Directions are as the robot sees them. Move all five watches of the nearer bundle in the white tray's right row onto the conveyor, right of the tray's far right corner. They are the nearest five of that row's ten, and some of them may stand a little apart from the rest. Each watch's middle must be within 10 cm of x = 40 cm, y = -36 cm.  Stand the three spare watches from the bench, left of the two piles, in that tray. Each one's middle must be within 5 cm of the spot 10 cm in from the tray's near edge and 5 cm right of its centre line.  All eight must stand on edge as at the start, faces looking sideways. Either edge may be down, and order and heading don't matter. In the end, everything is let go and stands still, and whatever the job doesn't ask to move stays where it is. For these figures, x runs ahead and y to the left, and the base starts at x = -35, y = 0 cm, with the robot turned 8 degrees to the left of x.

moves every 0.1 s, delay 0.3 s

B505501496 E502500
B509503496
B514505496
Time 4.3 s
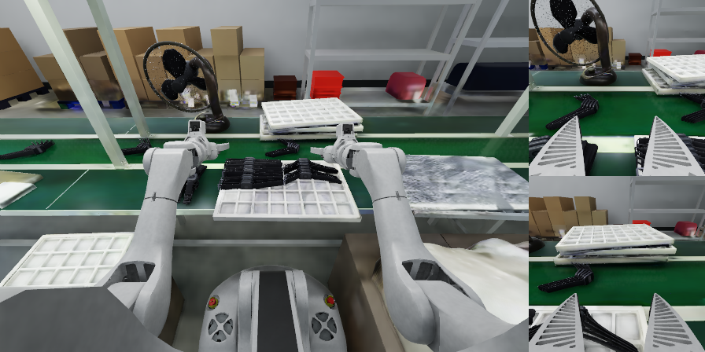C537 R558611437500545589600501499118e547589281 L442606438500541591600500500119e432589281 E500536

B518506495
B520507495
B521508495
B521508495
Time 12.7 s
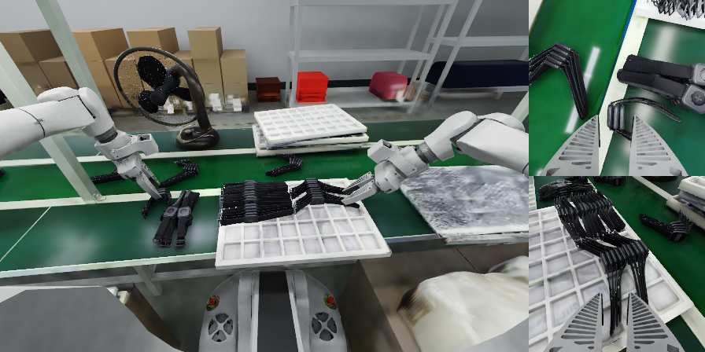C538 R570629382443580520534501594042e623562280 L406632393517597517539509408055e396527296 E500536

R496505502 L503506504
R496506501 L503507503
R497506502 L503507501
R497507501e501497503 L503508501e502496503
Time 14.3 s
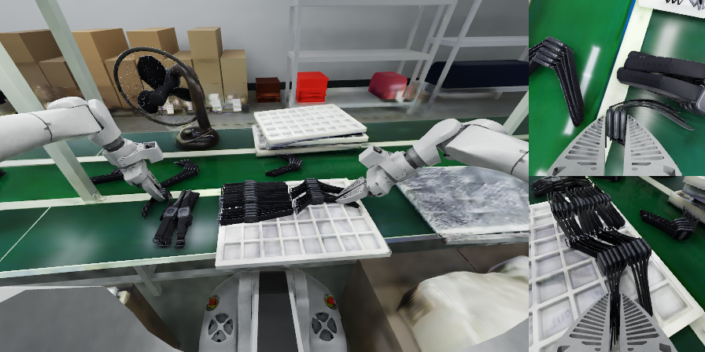C538 R567633384444580521535500594011e623561282 L407638395517597518539511409032e398526299 E500536

R500501500500500500491
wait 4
R501486501 L500485500
R502472502500501500491 L500470500
R508464510500507500491 L506459500500498500490
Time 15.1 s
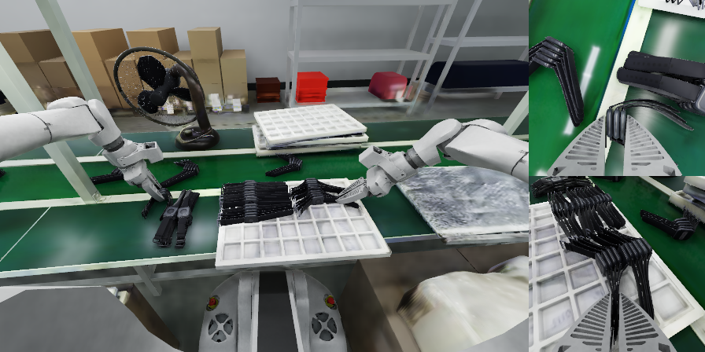C538 R567633384444580521535500594009e623561282 L407638395517597518539511408032e398526299 E500536

R513464518500513500491 L511458499500496500490
R516478519501514500491 L522470495499494499490
R514490518501513500491 L529483492499492498490e497487496
R514498515500512499491 L534491490499492498490e498489498
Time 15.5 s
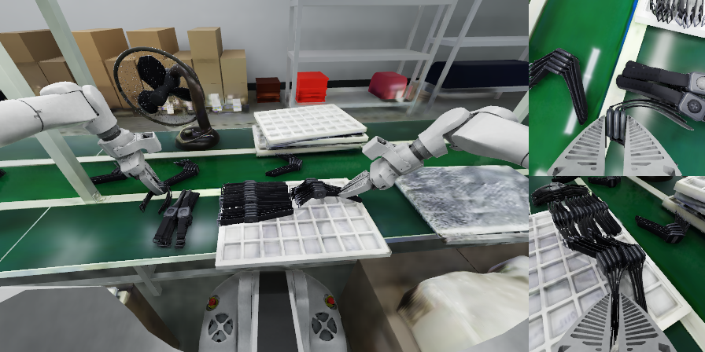C538 R569625385445580524540501591009e625558282 L409627394517597518540509409032e396522297 E500536

R512499513500511500491 L532491492500492499490
R510498514500511500491 L533495491499492499490
R511500513500511500491 L534500489498492499490
R506498509500508501491 L524502492498494499490
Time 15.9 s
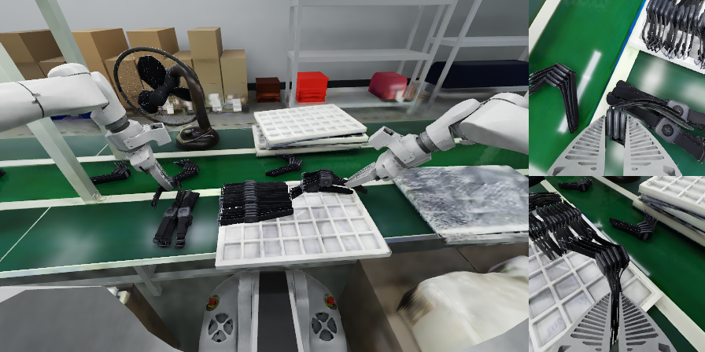C538 R575621392451580534556500583009e626556281 L422621391518597518550507413032e395518295 E500536

R506499509500508501491 L525502491498495499490
R509499512500509500491 L530501490499493499490
R511499513500511500491 L537502487498492498490
R506498509500508500491 L525505489498495499490
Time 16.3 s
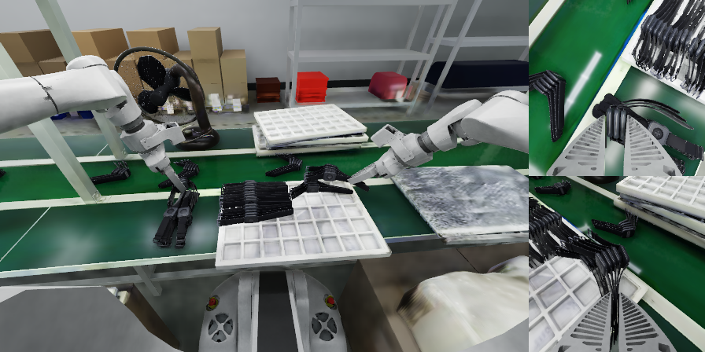C538 R579621397456580540567500574009e625557282 L433620388518597518558504419032e396518296 E500536

R507499509500507500491 L525506489498495499490
R508498512500509501491 L531503489498493499490e508486510
R511498515500511501491 L535500489498493499490
R506500509500508500491 L522493499501494500490
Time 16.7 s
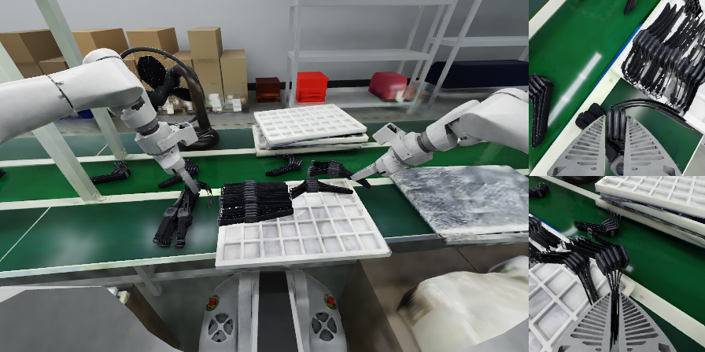C538 R583621401462580546576499565009e624559283 L445620384519596519566502425032e397521298 E500536

R506499509500508500491 L524491500501493500490e509484509
R508499511500510501491 L529495496500492499490
R510499513500511501491 L533495497500492499490
R506501508500507500491 L522500497500495500490
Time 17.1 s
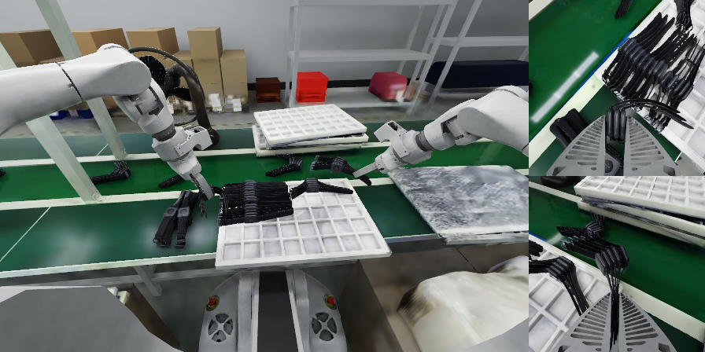C538 R587621406468580550584499555009e622561285 L457621379520596517572498431032e400517301 E500536

R506500509500507500491 L522503494499495500490e509490508
R509498512500510501491 L531501492499493498490e511485509
R510498514500511501491 L536492499501492498490
R504500509500507501491e496498508 L525492502502495499490
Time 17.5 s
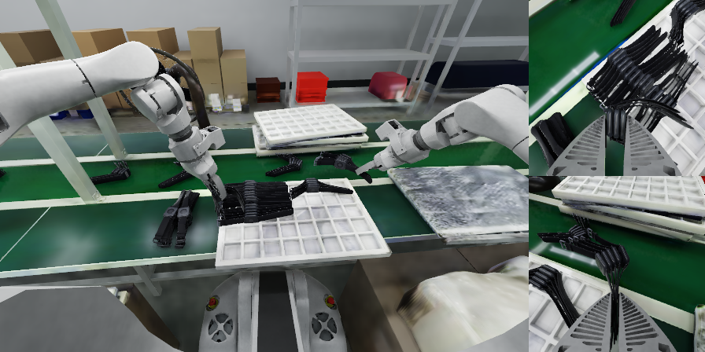C538 R591621410474580554590499544009e618563287 L468621375519597518579496438032e403516305 E500536

R504499509500507501491e497496508 L525497498501495499490
R513494515501510499491 L531499493499493498490
R514494517501511500491 L537499491499492498490e515490511
R504496511500507501491 L525499496500495499490e512488508
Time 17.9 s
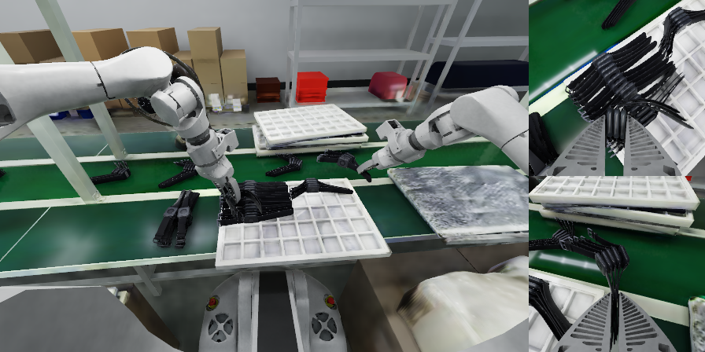C538 R594622413480580556595500532009e614565290 L479620373520596519584493446031e407512308 E500536

R505496512500507501492 L526494499501495499490
R508494515501510501491e494495511 L532496495500493499490
R509495516501511501492e493494511 L537499490499492498490
R510493513501508499492 L526500494500495499490e516487508
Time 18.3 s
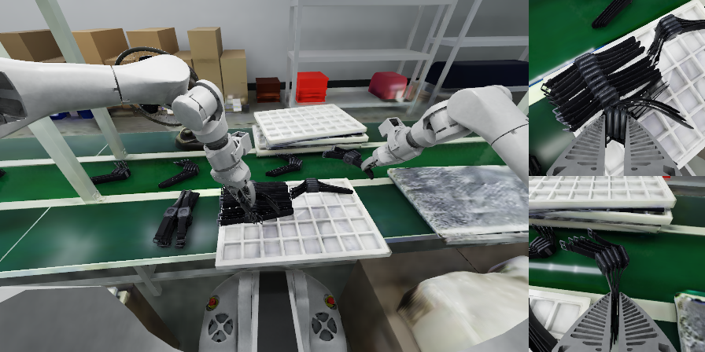C538 R599622417488580558598499521009e611566293 L489621369520596518588490453031e411510311 E500536

R508493514501508500492 L525501493499495499490e518484508
R507494515501509501492e492495511 L534493496500493498490
R509495516501511501492e492494512 L538496493500492498490
R509492514501508500492 L525501492500495499490
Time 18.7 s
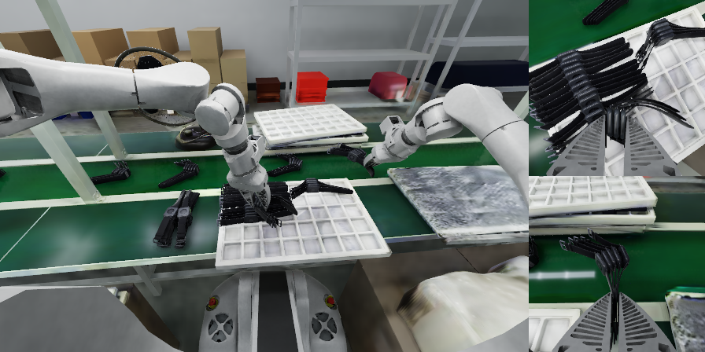C538 R604622422497580559600499507009e607566297 L501622365520596519592488463031e417509314 E500536

R508493514501508500492 L526501491499495499490e522486507
R508495515501509500492 L532500491499493498490e528482508
R508494517502511501492e490493512 L539494494501493498490
R505492514502507501492e497492508 L528496496501496498490
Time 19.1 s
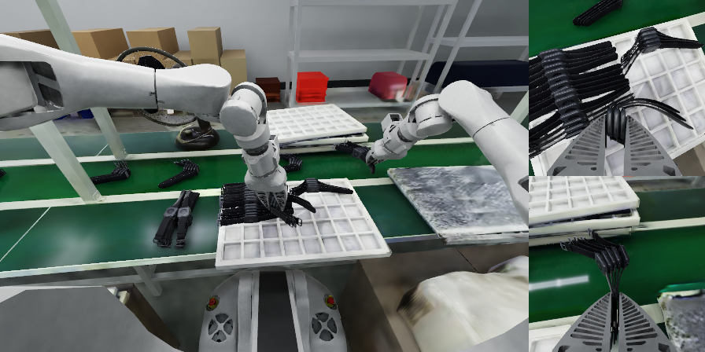C538 R608622426504581559600499494009e604564301 L513621362520596519595486473031e424507318 E500536

R509497514501508500492 L525502493500495500490
R512501514501509500492 L527504492499494500490e532490506
R507503514501508500492 L529504491499495500490e534488505
R506501512501507499492 L524499498501496500490
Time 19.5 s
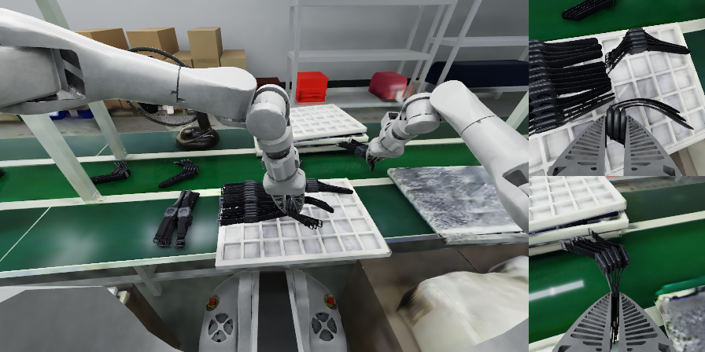C538 R611622430511581558598500482009e600563305 L525620360521596521597483481031e433503320 E500536

R503498508501504499492 L514500500
R500501506e502498501 L506506500501499502490
R501505504e504499499 L503510500501499503490e520495501
R504503504 L503512500500499504490e522494500
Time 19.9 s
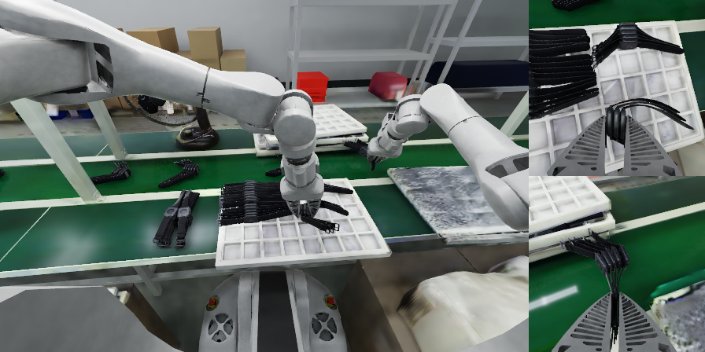C538 R614625433517580557596500472009e595562308 L534622357519596521598483488031e443501322 E500536

R502502504 L504506503501500503490
R502504503 L503505503
R501504502 L501507501501499502490
R501504502 L501508502501499503490e514499500
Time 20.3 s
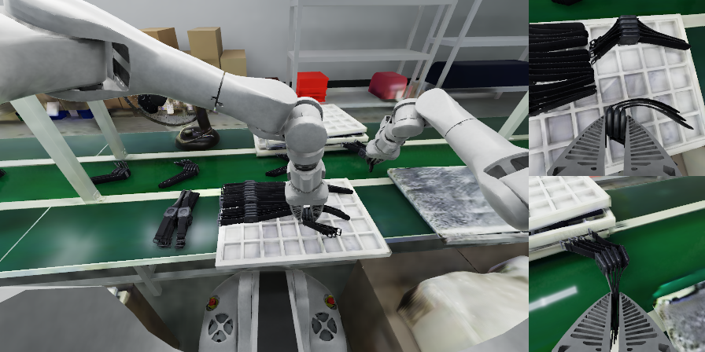C538 R614628434517580557596500471009e596562308 L535625356515597521599487489031e449500322 E500536

R500505502 L501508501e515498500
R500504502 L502505502501500502490
R499502502 L502501502
hold
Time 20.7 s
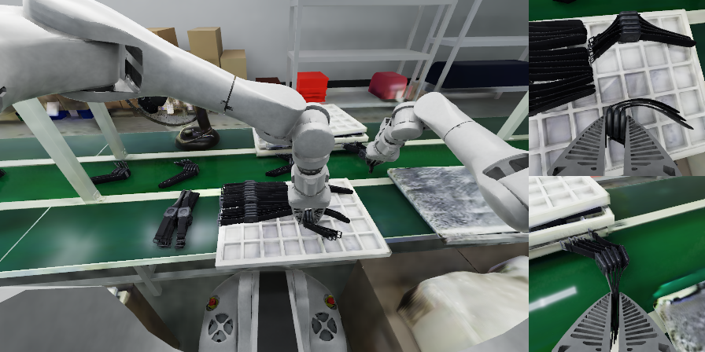C538 R614630435518580557596500471009e596563307 L536628356512597521599490490031e453501323 E500536

L499500502
L499500502
L499500502
L499500502
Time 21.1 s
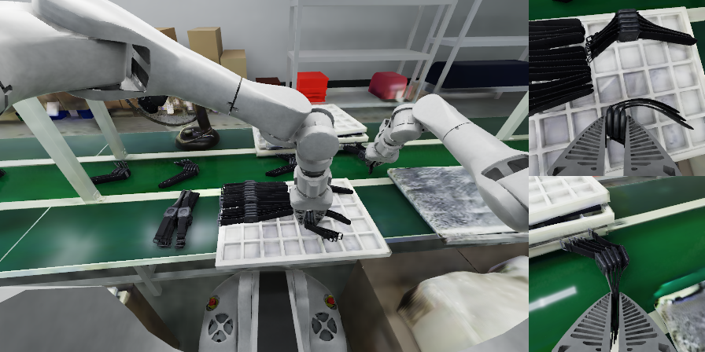C538 R614631435518580557596500471009e595563307 L536629356511597522599491490031e456500323 E500536

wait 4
R500504500 L500505500500500502490
R500507500 L500509500500500503490
R500509499 L501510498500500504490
R500510498 L500509497500500503490
R501509499 L501509497500500503490
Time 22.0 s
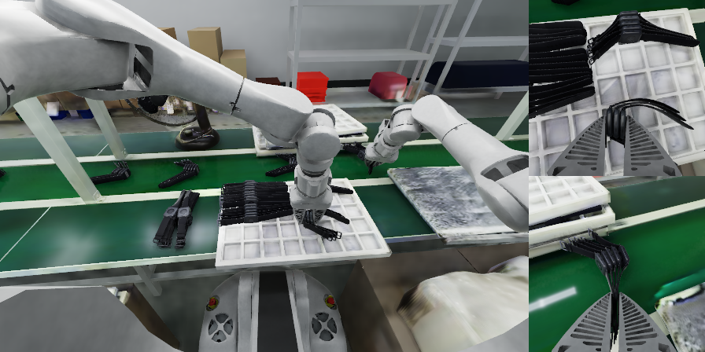C538 R614631435518580558596500471009e595563307 L536630357509597523599493490031e457501323 E500536

R500508499 L500508498
R500508499 L501508498500500502490
R500507499 L500508498500500503490
R500506498 L501505498
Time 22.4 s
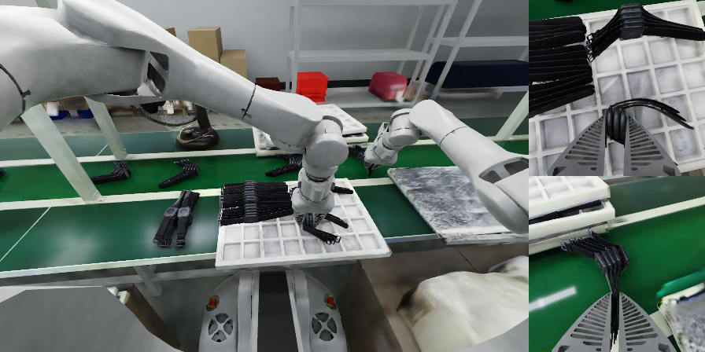C538 R614634435518580558596500471009e595564307 L536633356505597523599497490031e461502323 E500536

R500503499 L501502498
R500502499 L500501498
R500502499 L500501498
L500502498
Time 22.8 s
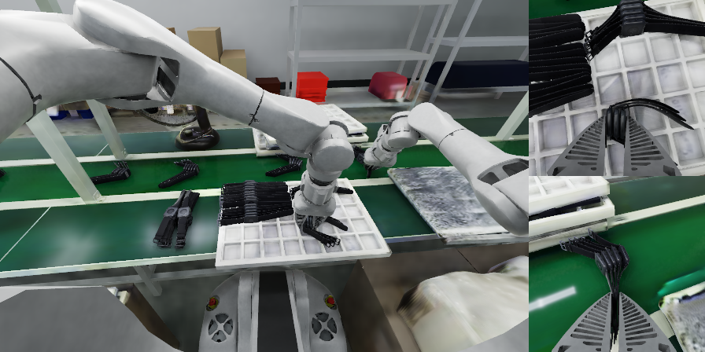C538 R614635435518580558596500471009e595564307 L536634356502597524600500490031e464504322 E500536

L500501498
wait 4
R500500500500501500522 L500501499499500500518
R500500500500501500522 L500501499499500500518
R500500500500500501518 L500501500500500500517
L498500501500500500506
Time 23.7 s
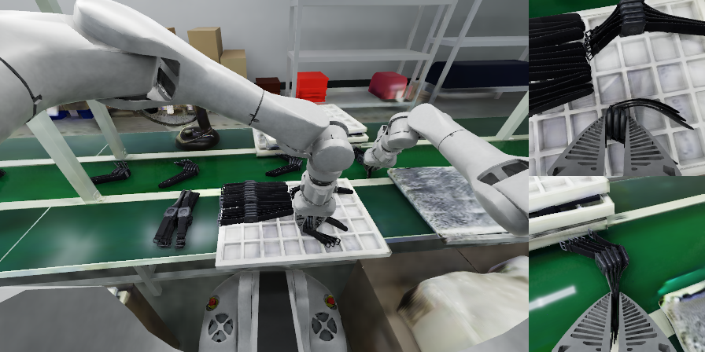C538 R614636435518580557596500471009e595565307 L536635356502597523600500490031e464504322 E500536

L498500501500500500506
L498501501500500500506
L498501501500500501506
R498489494 L498491498500500501506
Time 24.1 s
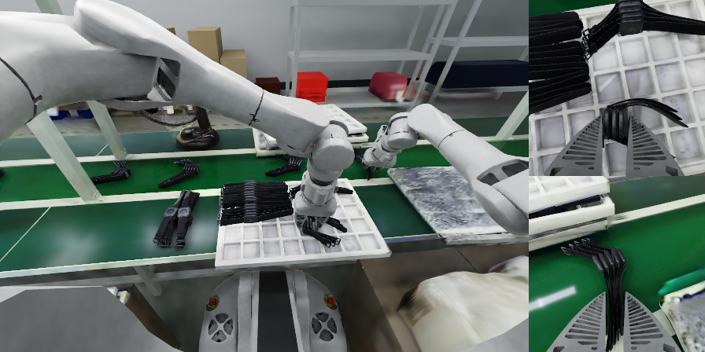C538 R614636435518580558596500471028e595565306 L536635356503597523600499490042e464504322 E500536

R497478489 L498481495500501500506
R496473484501500499500 L498472494500501497505
R496473482502500498500 L499468497500500494500
R494472477506500497500 L498469498500499490500
R492469473509499496500 L498470499500499487500
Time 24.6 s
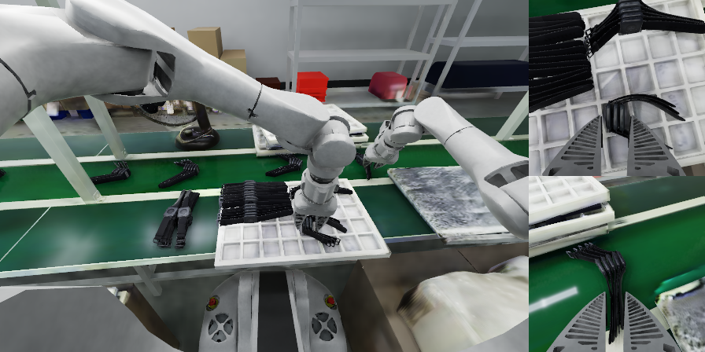C538 R613631433517580558595501470028e596565305 L536632354502598522599500490046e463502322 E500536

R495486479505499497500 L498481502500499492500
R498501490 L500490506501499497500
R501502498 L502496505
L502496504
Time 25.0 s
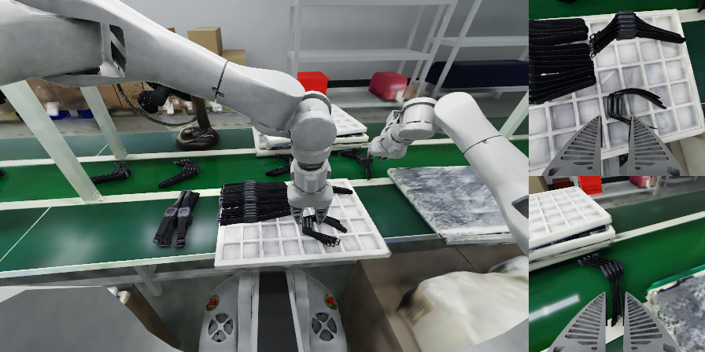C538 R611616425519573565595501470028e602572295 L534621350514597520599488489047e450496321 E500536

L503497504
L503497503
L502498503
L501498502
hold
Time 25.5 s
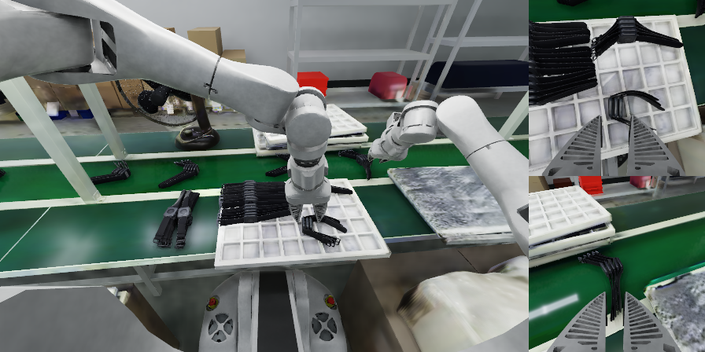C538 R611617423520573565596500471028e603573293 L534620351515597520599487490047e448495321 E500536

hold
hold
hold
hold
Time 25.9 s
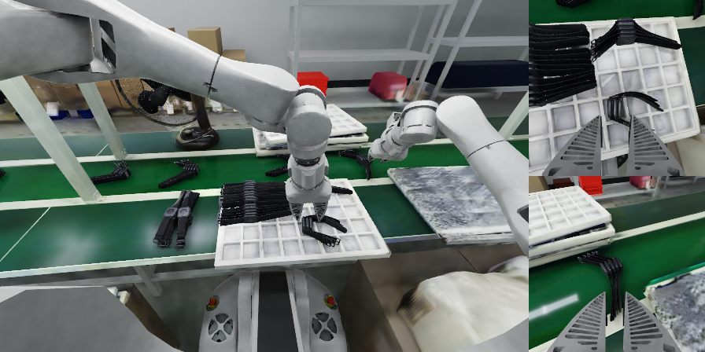C538 R611616423520573565596500470028e603573293 L535619352516597521599486490047e447495321 E500536

hold
hold
hold
hold
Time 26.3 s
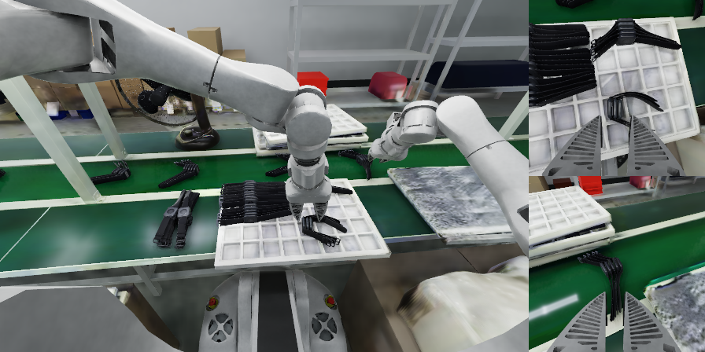C538 R611616423520573565596500470028e603573293 L535619352516597521599486490047e447495321 E500536

hold
hold
hold
hold
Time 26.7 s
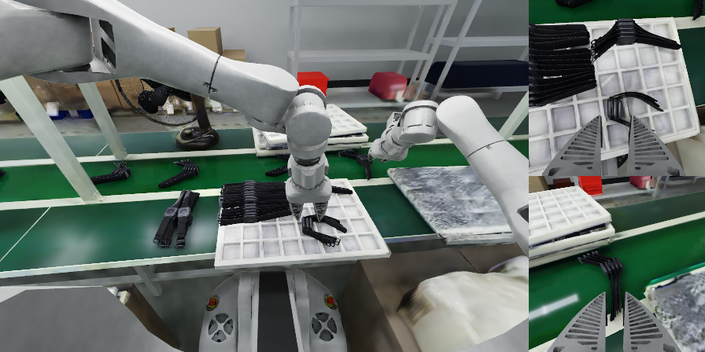C538 R611616423520573565596500470028e603573293 L535619352516597521599486490047e447495321 E500536

hold
hold
hold
hold
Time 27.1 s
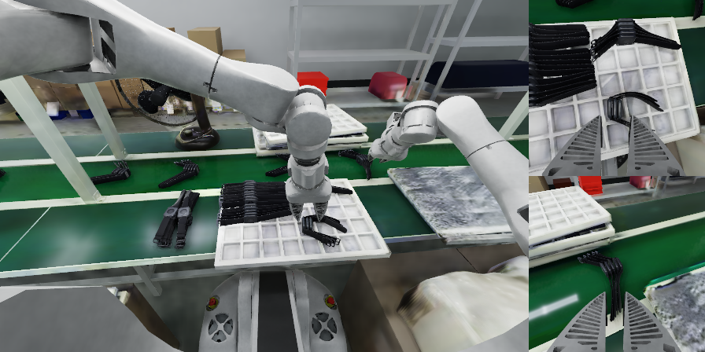C538 R611616423520573565596500470028e603573293 L535619352516597521599486490047e447495321 E500536

done
